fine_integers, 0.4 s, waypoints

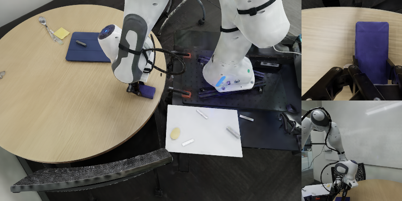R 342 67 20, -31 7 -95, 22 98 0, 44. Camera 268 542 848, 3 -45 -89, -100 -7 0
34160,6718,2038,-3081,-28049,-490,4371

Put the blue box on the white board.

34009,6713,6590,-3068,-28046,-475,355
